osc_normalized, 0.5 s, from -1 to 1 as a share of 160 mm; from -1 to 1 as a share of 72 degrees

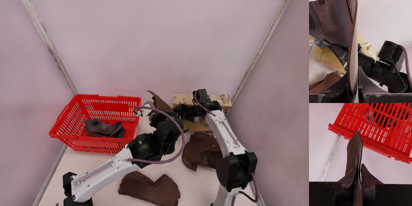R 442 -120 286, 39 65 -65, -91 14 -40, 2. L 328 -103 417, 99 -6 -14, 7 -61 79, 2. Camera -68 -22 878, 71 -2 -71, -3 -100 0

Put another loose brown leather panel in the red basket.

[0.001, 0.003, -0.001, 0.006, -0.005, 0.005, 0.54, -0.004, 0.002, -0.002, 0.001, -0.001, -0.001, 1.00]
